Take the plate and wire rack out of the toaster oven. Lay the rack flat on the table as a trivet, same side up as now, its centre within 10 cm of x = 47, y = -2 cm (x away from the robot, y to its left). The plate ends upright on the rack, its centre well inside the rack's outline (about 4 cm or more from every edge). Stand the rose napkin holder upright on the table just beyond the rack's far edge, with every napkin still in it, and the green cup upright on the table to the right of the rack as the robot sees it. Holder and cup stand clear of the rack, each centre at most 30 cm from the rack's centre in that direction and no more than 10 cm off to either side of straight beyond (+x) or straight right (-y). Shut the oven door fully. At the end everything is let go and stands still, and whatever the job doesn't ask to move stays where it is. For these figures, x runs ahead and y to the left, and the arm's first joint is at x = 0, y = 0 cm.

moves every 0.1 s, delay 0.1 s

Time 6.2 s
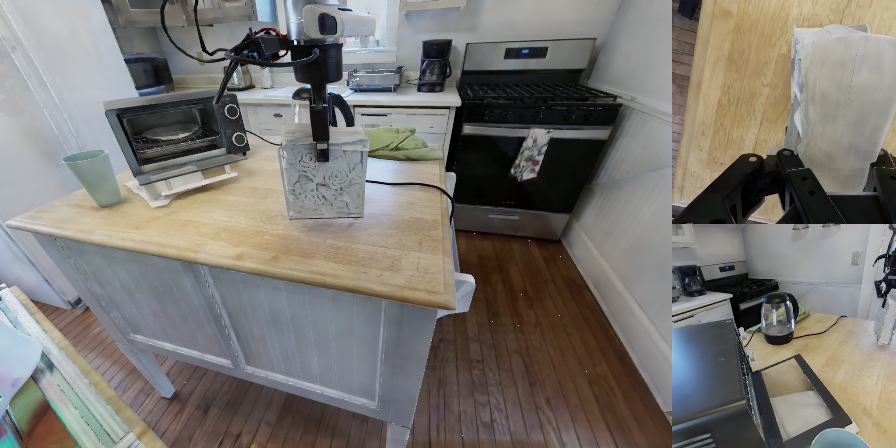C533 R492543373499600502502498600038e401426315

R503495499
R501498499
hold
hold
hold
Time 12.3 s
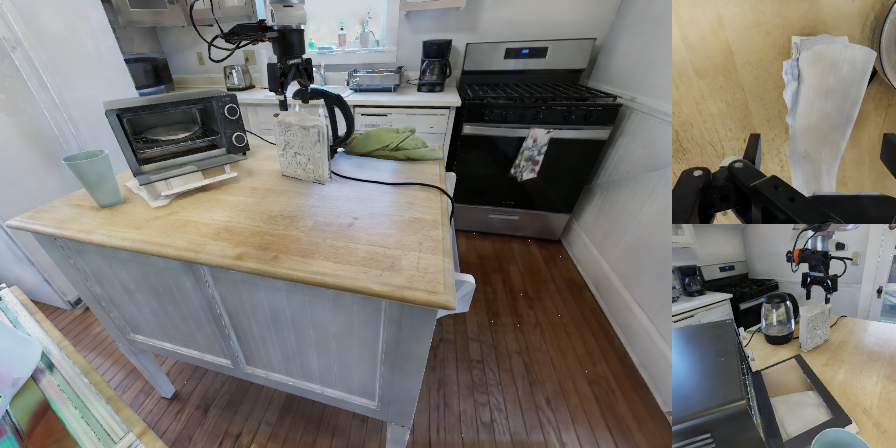C533 R471532439498600504547497588083e402439341

R420499463500465499495
R413510459502462498491
R414514456503461497495
R415514454504461497489
R417513454504461497494
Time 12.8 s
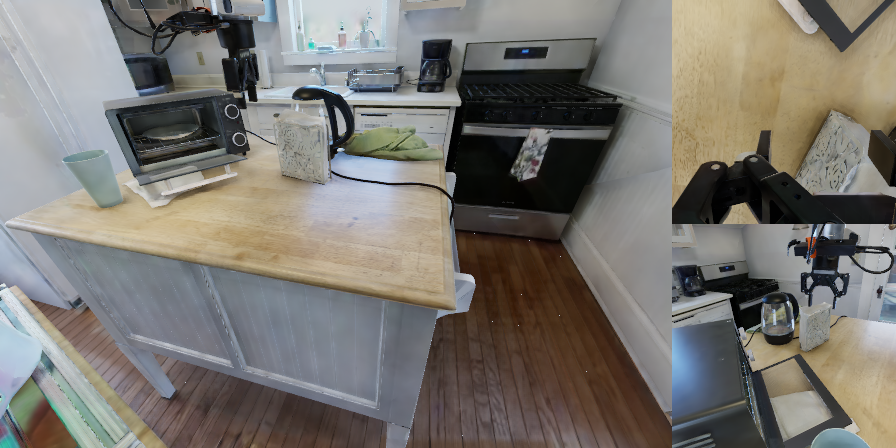C533 R439532430494600505502495600072e391427326

R418511456504461497489
R418510458505462498495
R418510461505465498491
R418509464505467499500
R416508468505471500491
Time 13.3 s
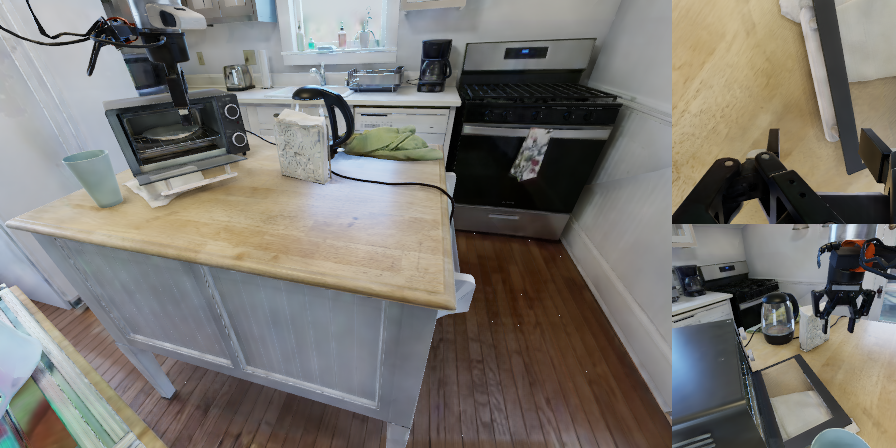C533 R406536416493600505455493589057e381422309

R415508472505474500500
R415507476505479501492
R414507478505482501500
R421506482504486501494
R428506485504488501500
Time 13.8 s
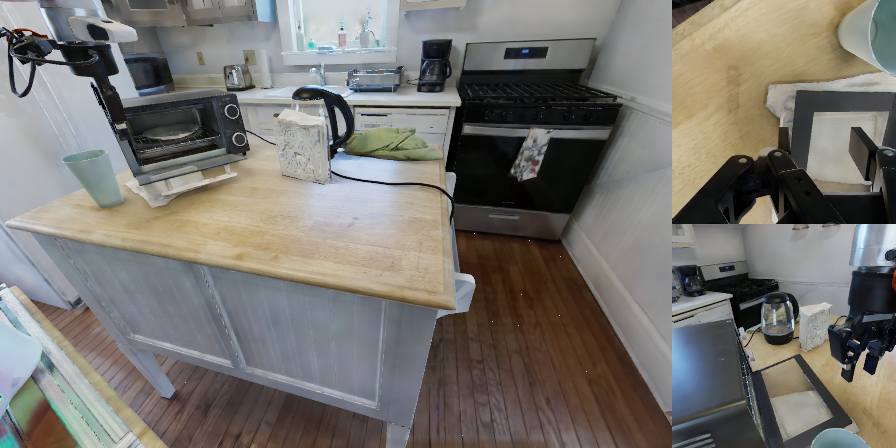C533 R376539407492599506433490574048e375420298

R446504491503493501500
R460503496503496501500
R477501500
R488499503502502501500
R494498504502503501500
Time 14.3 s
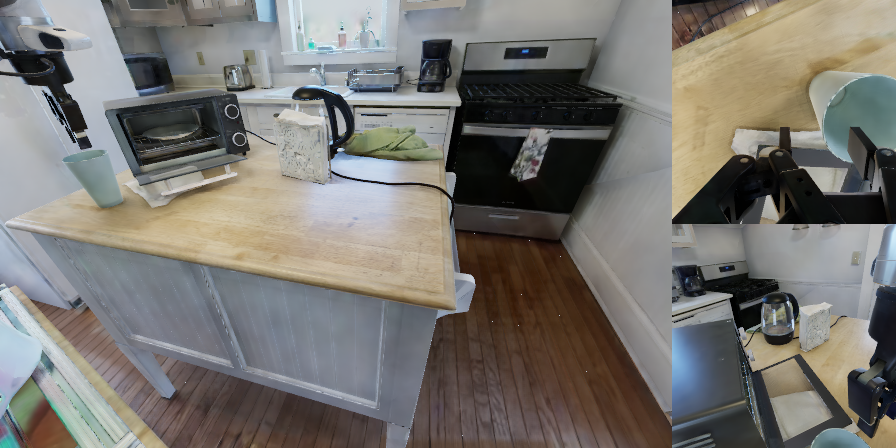C533 R359541403491599506424489565046e373421294

R495498505502504501500
R495498505502504501500
R495498504501503501500
R495498503
R496499502
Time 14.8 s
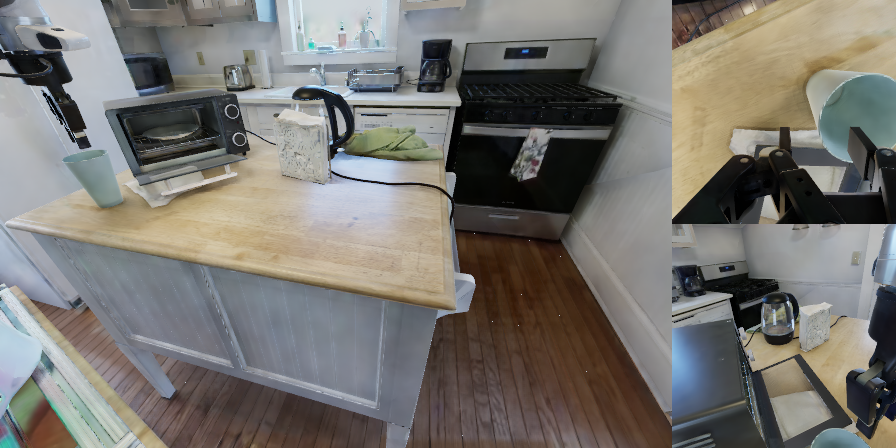C533 R358541404491599507426488566046e373421294

R498499502
R499499502
hold
hold
hold
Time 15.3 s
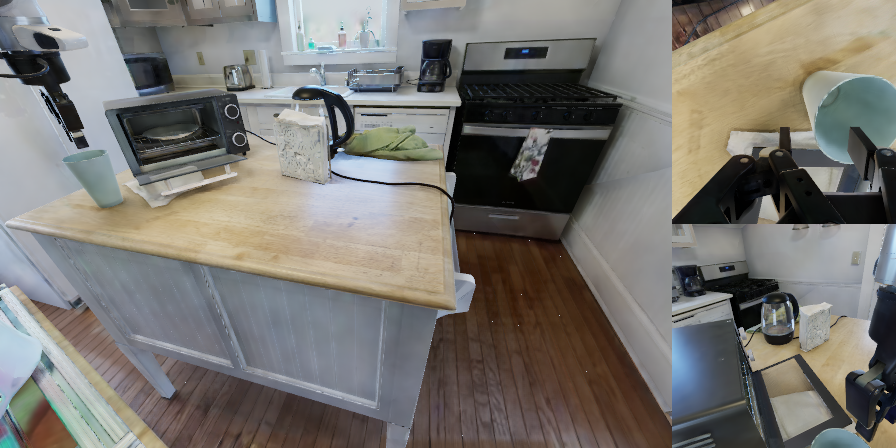C533 R357541404491599508426488567046e373421294

hold
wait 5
R499511502
R497521504
R496533506
R495543507
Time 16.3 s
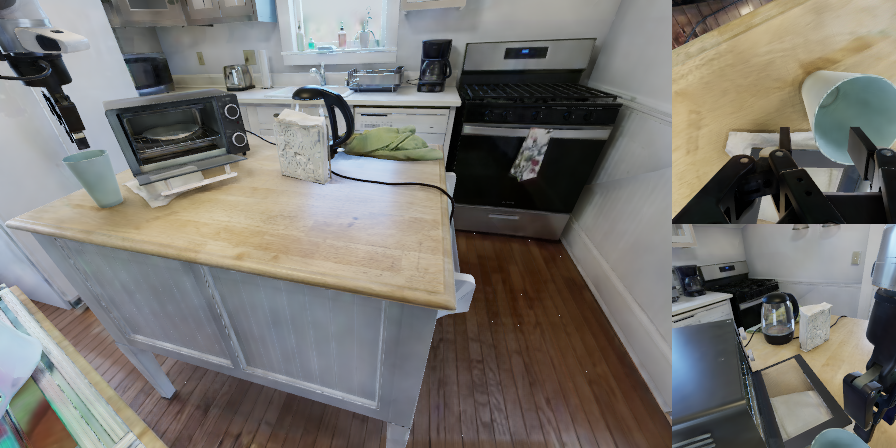C533 R357544405490599508426488567046e373421298

R496543505
R496540503
R497526502
R497515501
R498507500502500500460
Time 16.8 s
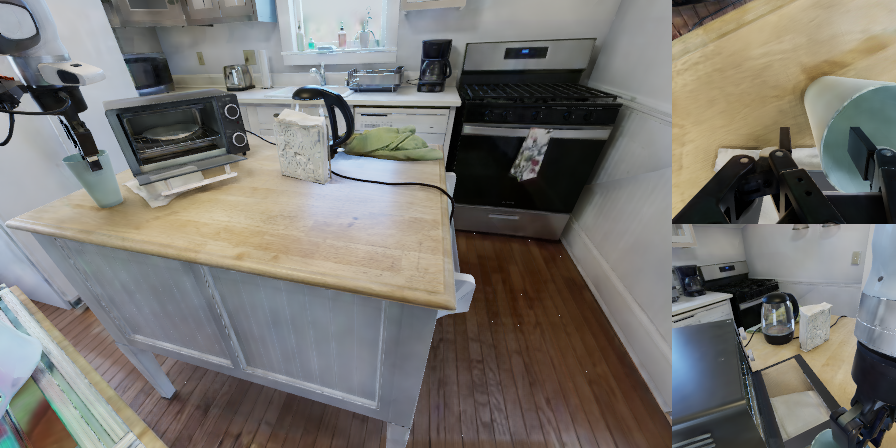C533 R356556406490599506427488567046e374421308

R498503500502500500460
R498502499502500500460
R498502498501500500466
R498502498501500500475
R498502498501500500485
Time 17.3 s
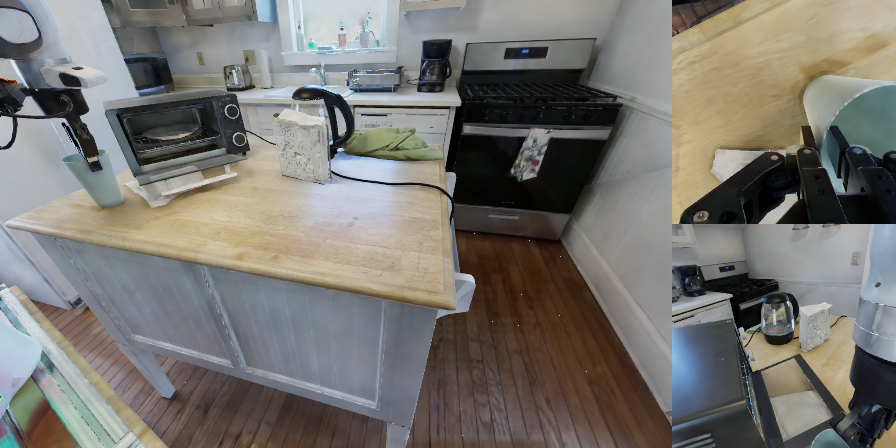C533 R356556407490599507427488567011e374421309

R499502498501500499494
R500502498
R501491497
R502480497
R503471497
